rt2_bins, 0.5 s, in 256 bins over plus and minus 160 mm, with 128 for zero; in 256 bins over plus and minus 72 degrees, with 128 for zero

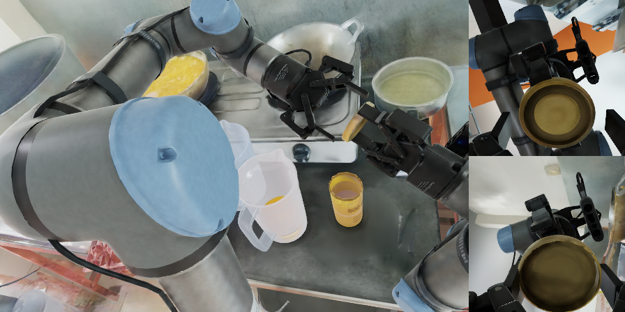R 407 30 324, 50 81 29, 16 25 -96, 75. L 413 39 328, -50 -82 -28, 74 -57 36, 88. Camera -2 0 778, 55 39 -74, 23 -92 -31

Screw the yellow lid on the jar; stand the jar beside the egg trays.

0 128 128 128 128 128 128 80 125 123 126 128 129 128 80
